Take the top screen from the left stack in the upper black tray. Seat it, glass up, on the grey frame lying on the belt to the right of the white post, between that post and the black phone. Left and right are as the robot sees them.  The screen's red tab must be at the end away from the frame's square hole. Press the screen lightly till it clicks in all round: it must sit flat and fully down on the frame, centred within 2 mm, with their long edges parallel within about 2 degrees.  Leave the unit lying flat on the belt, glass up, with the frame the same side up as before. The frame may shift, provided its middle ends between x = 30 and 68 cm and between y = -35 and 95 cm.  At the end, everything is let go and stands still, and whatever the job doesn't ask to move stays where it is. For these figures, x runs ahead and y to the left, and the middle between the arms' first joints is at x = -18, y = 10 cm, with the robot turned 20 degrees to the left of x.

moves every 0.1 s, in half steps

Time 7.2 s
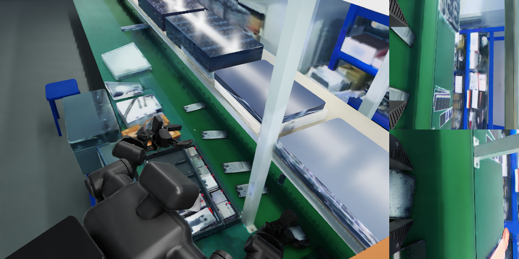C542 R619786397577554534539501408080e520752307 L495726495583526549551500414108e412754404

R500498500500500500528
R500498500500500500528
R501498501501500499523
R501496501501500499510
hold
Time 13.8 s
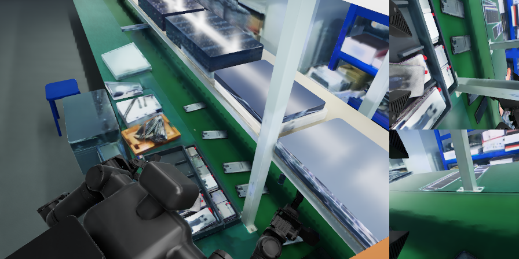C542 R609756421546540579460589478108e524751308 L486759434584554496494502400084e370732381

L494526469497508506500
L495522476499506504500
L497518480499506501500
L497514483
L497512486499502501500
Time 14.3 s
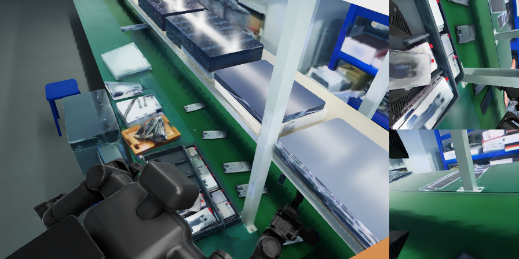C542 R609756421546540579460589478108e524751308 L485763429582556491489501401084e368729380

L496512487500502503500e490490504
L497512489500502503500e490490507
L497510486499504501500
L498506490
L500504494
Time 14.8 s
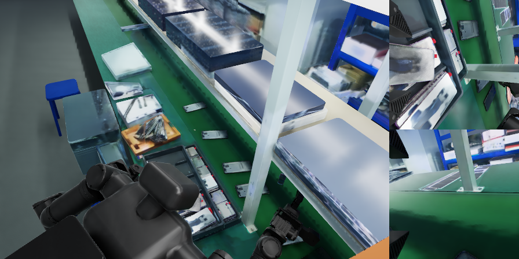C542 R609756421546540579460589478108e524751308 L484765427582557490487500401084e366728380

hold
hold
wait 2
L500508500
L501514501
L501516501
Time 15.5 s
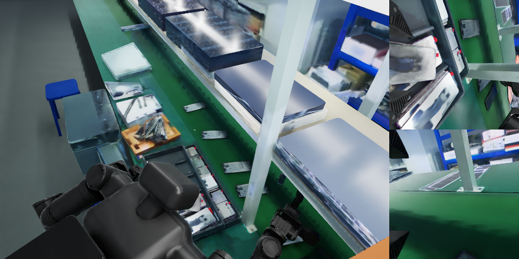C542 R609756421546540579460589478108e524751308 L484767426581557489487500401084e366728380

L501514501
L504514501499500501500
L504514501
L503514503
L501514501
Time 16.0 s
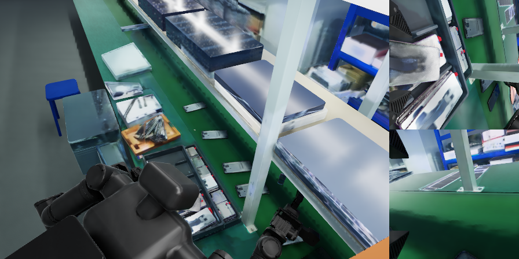C542 R609756421546540579460589478108e524751308 L485771426581558489487499401084e367728381

L503512503499502499500
L501512501
L501512501
L501510499
L501510501
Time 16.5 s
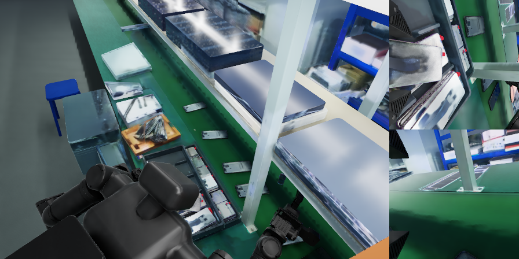C542 R609756421546540579460589478108e524751308 L485773426581557488486499401084e367729382

L500500500
L500500500
hold
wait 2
L500500503
L500498506
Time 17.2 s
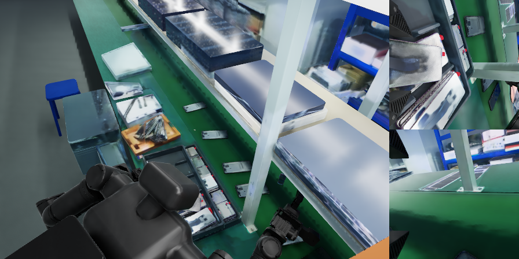C542 R609756421546540579460589478108e524751308 L486773426581557488486499401085e367729382

L500498506501500499478
L500498503501500499478
L499500501500500500482
L497502503500500500488
L497502503500500500488
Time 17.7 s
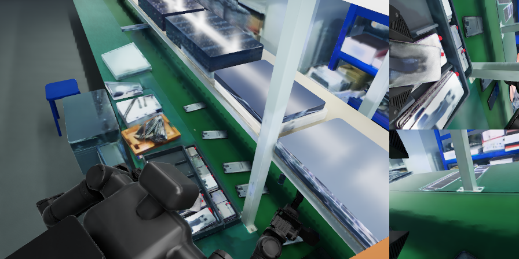C542 R609756421546540579460589478108e524751308 L486773426582556488485499401075e367729382

L497502503499500501488
L497498509
L495492514
L496472513
L499454507
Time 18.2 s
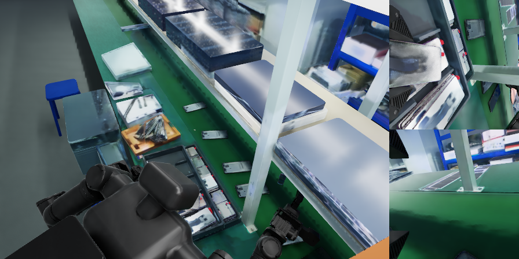C542 R609756421546540579460589478108e524751308 L484770429581558487486498401075e368730385

L523442502486496500490
L544442503472492503490
L564444506472492503490
L572456511472492503490
L555468506483496500490
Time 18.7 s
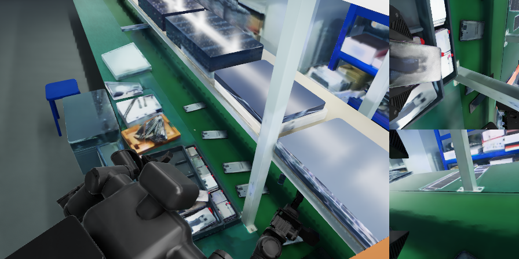C542 R609756421546540579460589478108e524751308 L495761430579558480495473404075e382742399

L557476507483496500490
L567480503475494503490
L564476506480494500490
L564476506480494500490
L571482504473494502490e550490581
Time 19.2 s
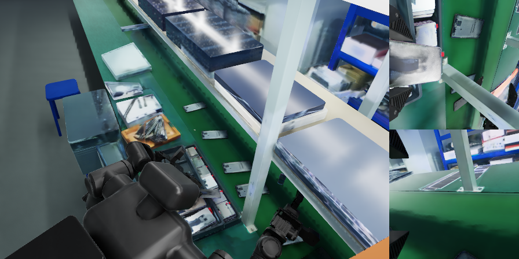C542 R609756421546540579460589478108e524751308 L509758430578556473501455411075e401749411

L564484517476492505490e540482583
L571484518473490505490e552484575
L580484518470490505490e569490561
L571488516473492505490
L568488510475494503490
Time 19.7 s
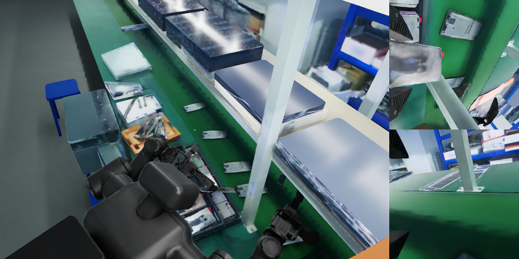C542 R609756421546540579460589478108e524751308 L526756434578554467511437423075e414747425

L571488507475494503490e539482540
L568490507475494503490e521474545
L564498506476494505490
L569496503475492506490
L567490503476494505490e537480530
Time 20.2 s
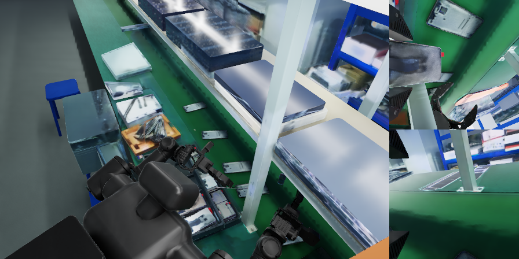C542 R609756421546540579460589478108e524751308 L543754435578549461519422441075e425743432

L568490504476494505490e537478530
L569494506476492505490
L565494502476494505490
L567492503475494503490
L574490504473492505490
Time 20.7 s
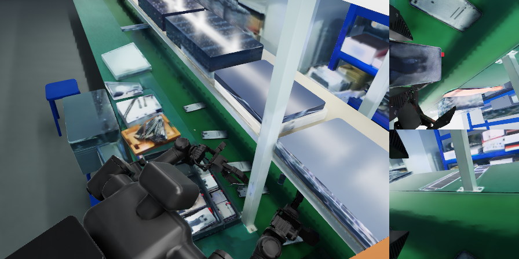C542 R609756421546540579460589478108e524751308 L560754437578544455526412460075e438739436

L565490499476492505490
L565490499476492505490
L569490497473492505490
L562490496477492503490
L562492493476492505490e540480502
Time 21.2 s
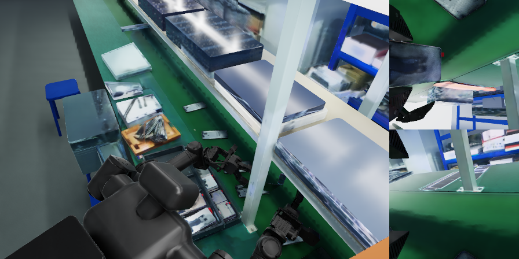C542 R609756421546540579460589478108e524751308 L576752436580537452533407483075e452736434

L569492489472492506490e545476502
L556494488479494505490
L556492479477492503490
L559492476473490505490
L553490471476494505490e532486489
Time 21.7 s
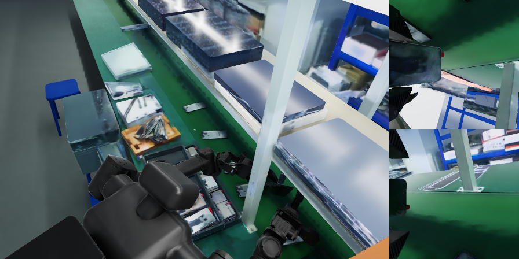C542 R609756421546540579460589478108e524751308 L591751431581530450538408507075e462733431

L535492472483496503490e511494497
L521498470490496502490
L515498467492496500490
L512496470492498500490
L511492480492498500490e496498507
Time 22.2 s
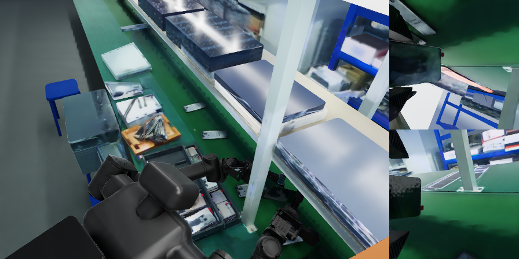C542 R609756421546540579460589478108e524751308 L596751424583527450539410517075e463734428

L510492487494498500490e492494514
L507498484499500501490
L508492483
L508494486494500500490
L508496486e496496510
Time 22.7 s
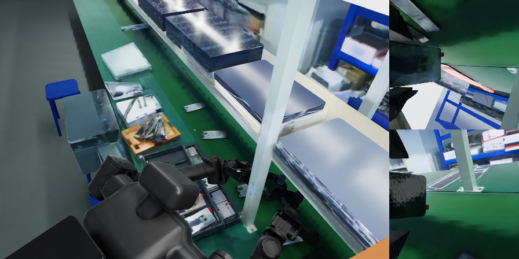C542 R609756421546540579460589478108e524751308 L598751420583526450540411520075e463734429

L505498491e493494513
hold
L501492499
L503492503
L503492503
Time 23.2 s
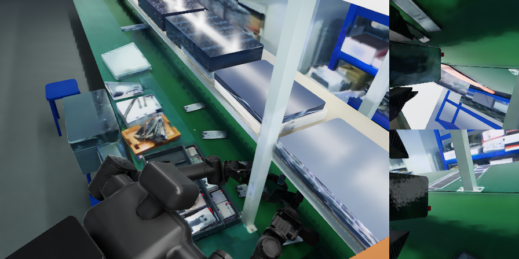C542 R609756421546540579460589478108e524751308 L598751420582526450540411520075e462733430

L501496501
hold
hold
R500500500500500500482 L501498501496498499490
R500500500500500500482 L501498501494496500490
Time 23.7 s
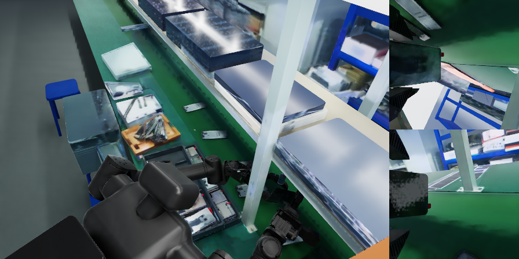C542 R609756421546540579460589478100e525751308 L598751420583525450540411522075e462733430

R500500500500500500460e518496484
R500500500500500500466e518496484
R501498499499500499478
R500498500500500500488
R500498500500500500488
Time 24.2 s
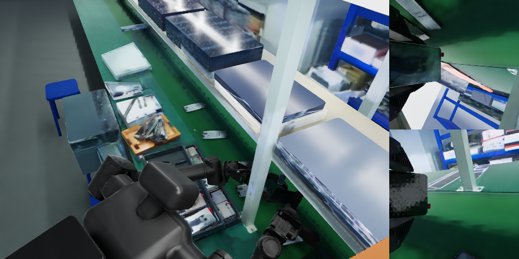C542 R609756421546541579460589478075e526751307 L598751420583525451540411523075e462734430

R500498500500500500488
hold
hold
hold
hold
hold
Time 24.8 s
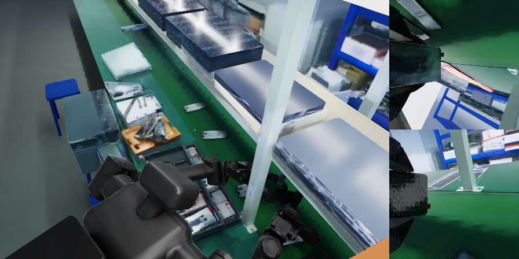C542 R609756421546541579460589478075e527751306 L598751420583524451540411523075e462734430

L501500499500500500514
L501500499500500500510
L500500500500500500508
hold
hold
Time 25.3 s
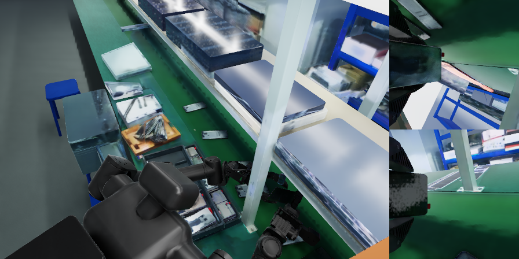C542 R609756421546540579460589478075e527751306 L599750420583524450540411523084e462734430

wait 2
L492502517500500500510
L484502531500500500510
L484502537500500500508
L489498528
L492498523e492486523
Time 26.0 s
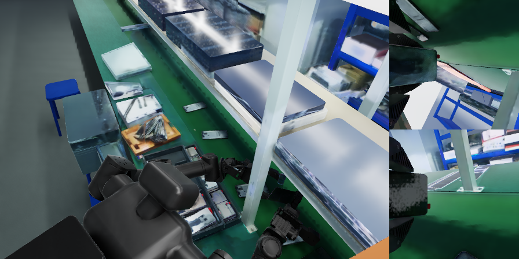C542 R609756421546540579460589478075e527751306 L595751426583524450540411524094e461732433

L493498519e491486524
L493504513
L495504511
L493500513
L495500514
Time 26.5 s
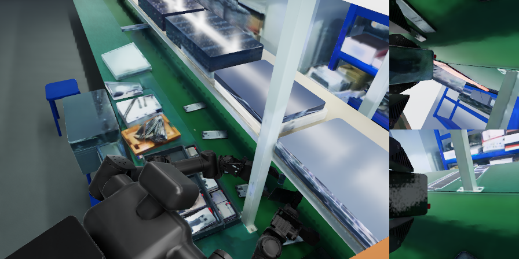C542 R609756421546540579460589478075e527751306 L594751430583524450540411524094e459730436

L497498509
L499498504e495492511
Le493494510
hold
hold
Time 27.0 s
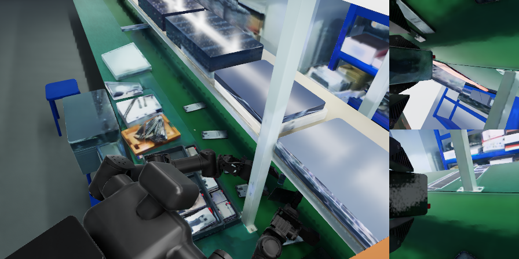C542 R609756421546540579460589478075e527751306 L593751431583524450540411524094e459729437

L501496499
hold
hold
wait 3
R497502500496496496490e501500499
R491504497484490488490e506498497
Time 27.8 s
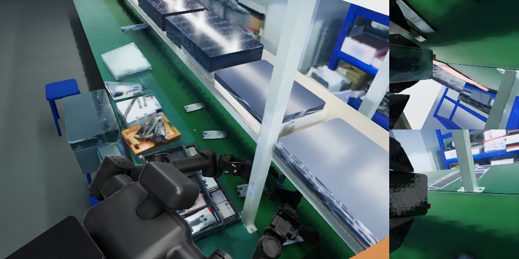C542 R609757421545542579462589474075e527751306 L593751431583524450540411523094e459729437

R488512489468482478490e513496496
R491518475454476470490e520494494
R502528458444478466490e523492494
R514532442440482464490e523492494
R520530433443486467490e521492495
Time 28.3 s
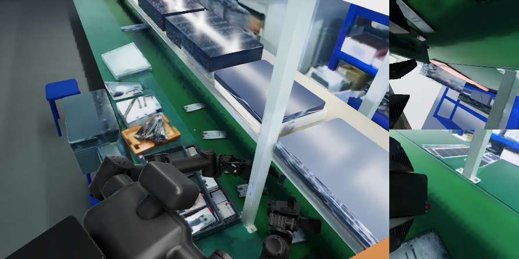C542 R608765410547564561494571430075e532749305 L593751431583524450540411523094e459729437

R526520436453492474490e517494494
R520510456470496485490e513496498
R510500484489500495490e506498500
R503496497
hold
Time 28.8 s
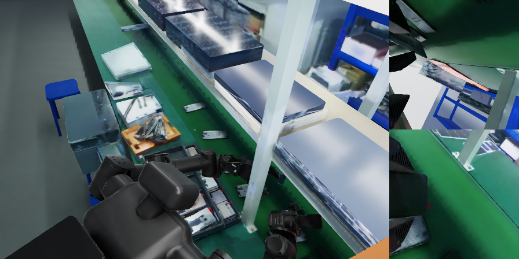C542 R612768403552570550502557418075e534749305 L593751431583524450540411524094e459729437

hold
hold
R493508499494496497490e497500503
R477530492474492492490e489504514
R461552480452488487490e481506531
R453554474440486481490e473508543
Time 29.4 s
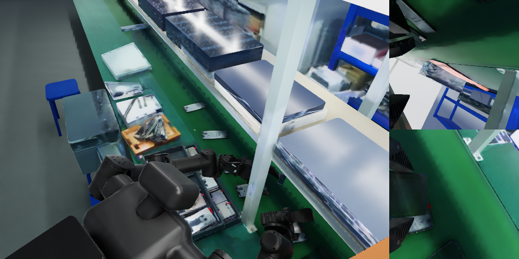C542 R607775398556576534511533406075e532749308 L593751431583524450540411524094e459729437

R460542467437488479490e471506544
R467524471446490481490e475504540
R481508482467494488490e485502527
R490502496489498497490e493500510
hold
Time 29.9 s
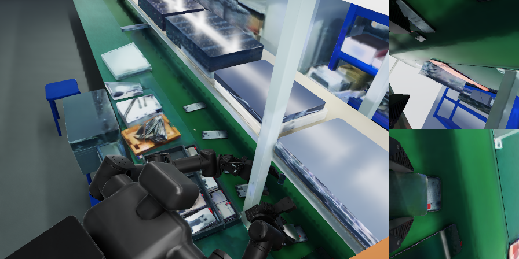C542 R602779393563577512518500402075e528750315 L593751431583524450540411524094e459729437

hold
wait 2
R521506504499498499490
R540510508
R544506503
R535504504e541486492
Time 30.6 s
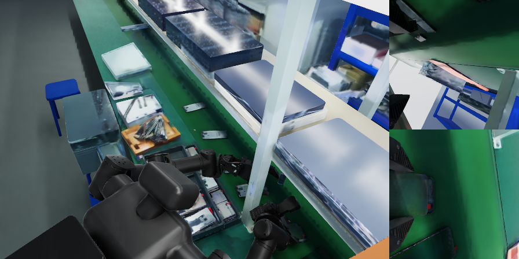C542 R608781394563577512519500402075e531749316 L593751431583524450540411524094e459729437

R531504502e541486486
R527502501
R518502504
R511502503
R507506498
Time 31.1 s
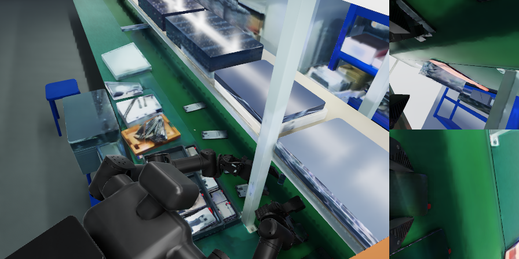C542 R613782395563577512519500402075e537747315 L593751431583524450540411524094e459729437

R504510499e515496484
R501514499e515496481
R503514497
R501508499
hold
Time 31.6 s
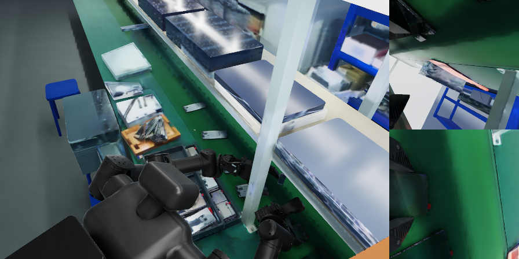C542 R613784395563576512519500402075e539746313 L593751431583524450540411524094e459729437

hold
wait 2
R501500499500498500514
R500500500500498500509
R500500500500500500507
hold
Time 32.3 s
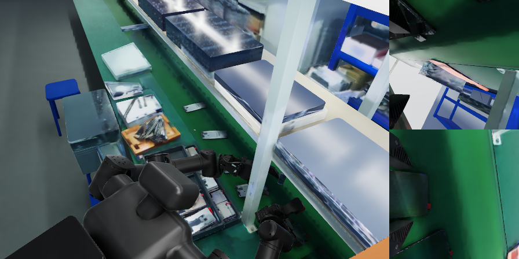C542 R613785395563576512519499402083e539746313 L593751431583524450540411524094e459729437

hold
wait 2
R494496500
R490492499
R487492499
R487492499
